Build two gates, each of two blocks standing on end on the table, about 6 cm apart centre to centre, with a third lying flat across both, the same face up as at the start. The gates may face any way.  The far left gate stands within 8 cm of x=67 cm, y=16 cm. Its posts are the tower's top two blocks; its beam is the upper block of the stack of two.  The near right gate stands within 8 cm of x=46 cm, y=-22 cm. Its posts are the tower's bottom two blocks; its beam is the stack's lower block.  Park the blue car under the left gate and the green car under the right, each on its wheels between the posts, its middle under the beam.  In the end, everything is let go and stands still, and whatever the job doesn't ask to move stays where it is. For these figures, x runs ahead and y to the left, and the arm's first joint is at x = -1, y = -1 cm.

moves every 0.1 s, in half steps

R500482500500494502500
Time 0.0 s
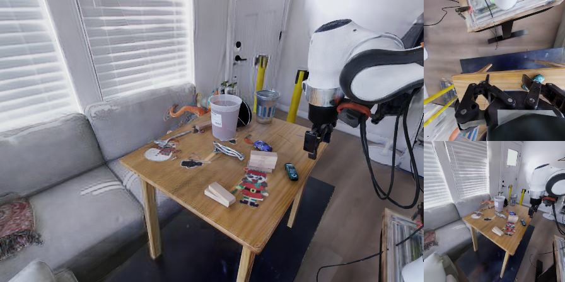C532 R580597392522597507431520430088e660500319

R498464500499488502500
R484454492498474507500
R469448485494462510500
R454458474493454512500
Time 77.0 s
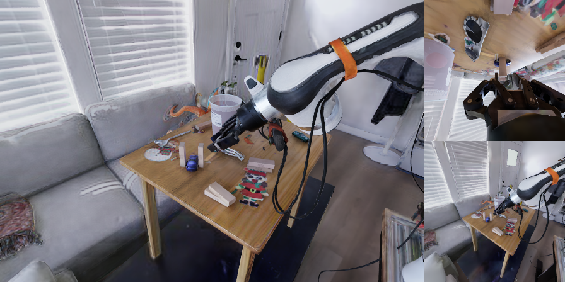C532 R498589388430570513482500402046e634501334

R525490461494522483500
R527494467494522483500
R528496462491526480500
R528500472491522482500
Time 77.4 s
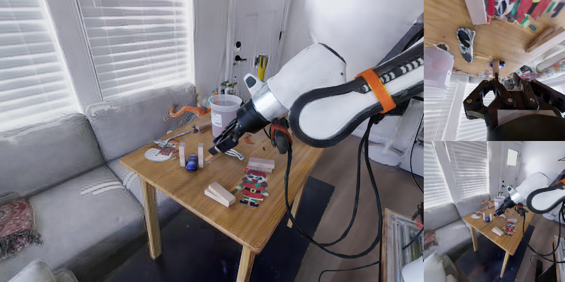C532 R499587381437576518472499404046e638500331

R530498464490528476500
R528498454489534472500
R527496442485540467500
R519492437484542467500
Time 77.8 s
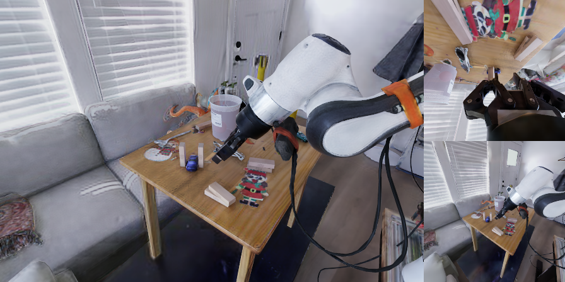C532 R503588372451584522457498410046e641499326

R514490439484542467500
R510494440482544468500
R504500443480542468500
R499500463484530477500
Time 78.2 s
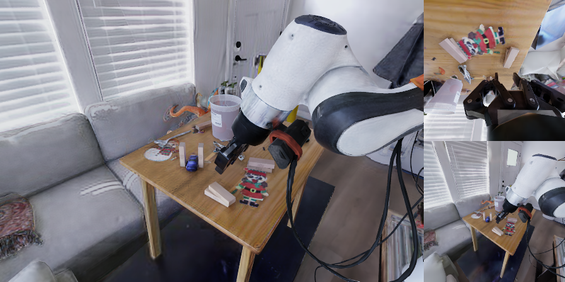C532 R506587361468592524439499420046e640499323

R490510469483526480500
R488518476481524482500
R487524474481524480500
R486520477484520484500
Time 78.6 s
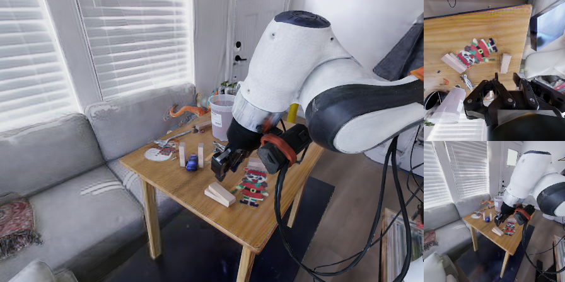C532 R506589356478595521430499429046e637500325

R484520487486514487500
R486518495487510489500
R488520501489508490500
R488520501489508490500
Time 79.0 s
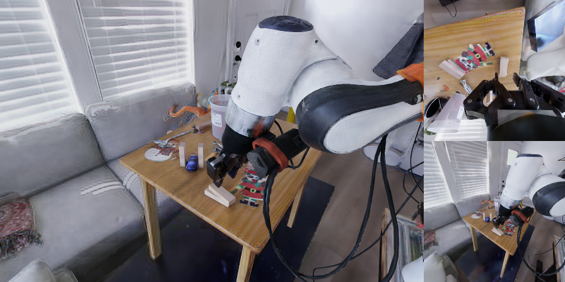C532 R506592355482597518426499433046e634500328

R488520501489508490500
R490520500489508490500
R490512500492506492500
R490506500494502493500
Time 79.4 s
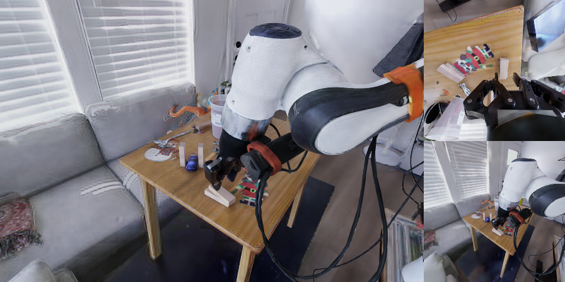C532 R505595355484597517424499435046e632501331

R492502500494502493500
R494498500494500493500
R494498500494500493500
R494498500495500495500
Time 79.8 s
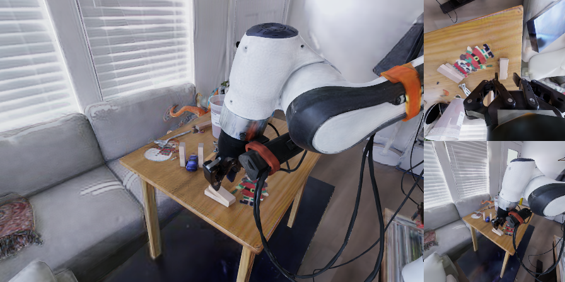C532 R505595355485598516423499436046e631501331

R494500500495500495500
R494502501
hold
hold
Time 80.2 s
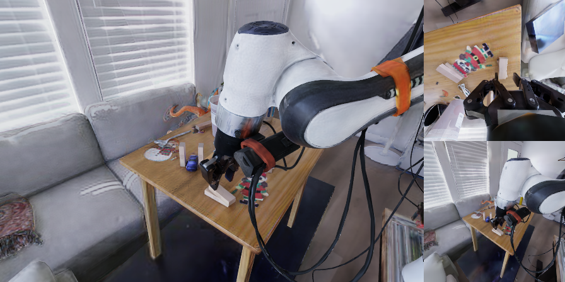C532 R504595355487598514423499436046e629502333

hold
R503498497
R503498497
R504498499
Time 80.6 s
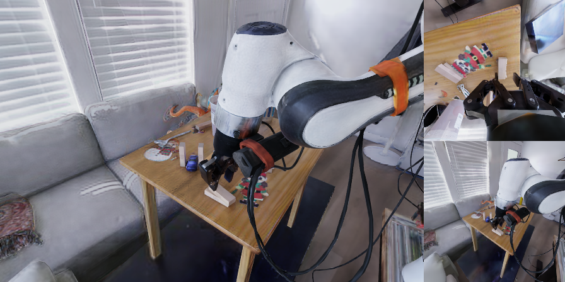C532 R504596355487598514423499436046e629502334

R504498501
R504498501
R504498501
R504498501
R504498501
R504498501
R504498501
R504500501
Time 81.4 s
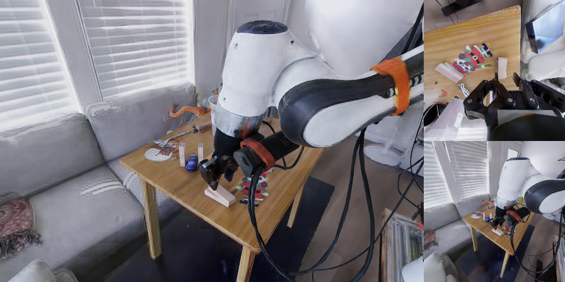C532 R504595355487598514424499436046e629502333

R504502501
R504502501
R504502499
R502502500
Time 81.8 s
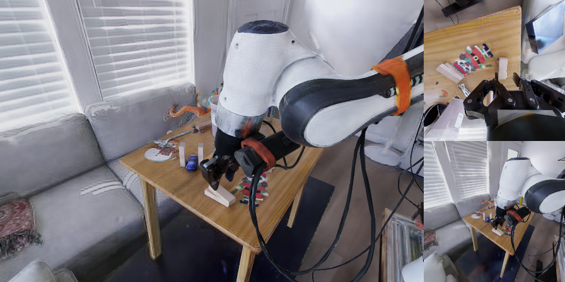C532 R504595355487598514423499436046e629502333

hold
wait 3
R496514501500496502500
R495526503500492502500
R495526503500494502500
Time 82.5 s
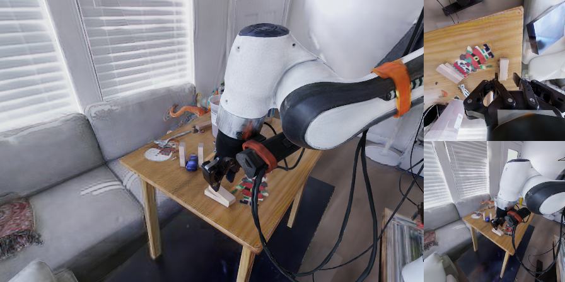C532 R505597355487598514424500434046e629502333

R493530504500494502500
R488530503
R486528503
R484528504
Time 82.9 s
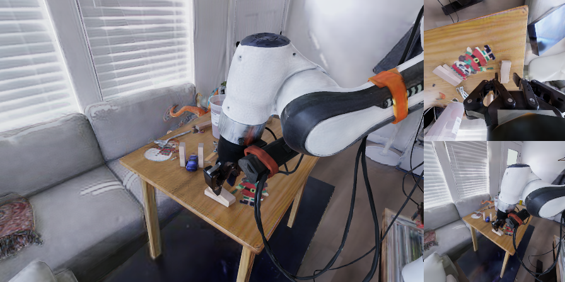C532 R506600355487598514425499434046e629502333

R483528506
R481528507
R481528507
R481526505
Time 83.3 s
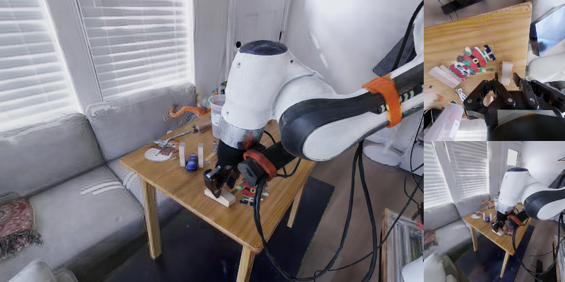C532 R505602356487598513426499433046e628502334

R481522505
R482516502
R484512502
R484508502
